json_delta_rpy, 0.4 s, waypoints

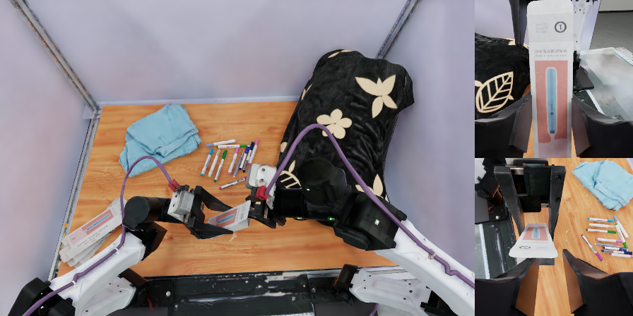R 158 -12 338, 22 87 -44, 98 -20 8, 29. L 144 29 274, -16 -98 15, -99 16 2, 47. Camera -34 21 902, 49 -2 -87, -2 -100 1

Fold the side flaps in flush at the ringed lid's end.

{"right": {"position": {"x": -0.9, "y": -1.7, "z": 6.3}, "rotation": {"roll": 0.5, "pitch": -0.8, "yaw": -1.1}, "grip": 0.32}, "left": {"position": {"x": -0.2, "y": 0.0, "z": -0.1}, "rotation": {"roll": 0.0, "pitch": 0.0, "yaw": -0.1}, "grip": 0.42}}
